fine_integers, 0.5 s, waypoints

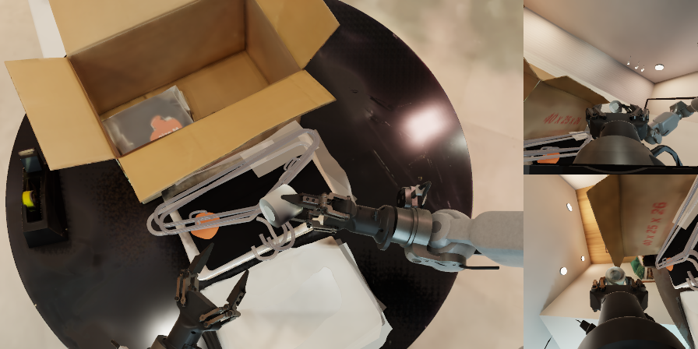R 438 -152 282, 59 79 18, 6 17 -98, 58. L 397 -23 282, 45 -81 38, -87 -31 38, 89. Camera 142 51 1294, 33 -18 -93, -47 -88 0
43806,-15197,28228,-13260,4813,-4898,5752,39692,-2316,28196,12473,-4072,14425,8940

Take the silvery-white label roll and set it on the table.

42643,-9520,29872,-11940,4981,-4227,1678,41228,-5345,29467,12436,-4014,14361,8940
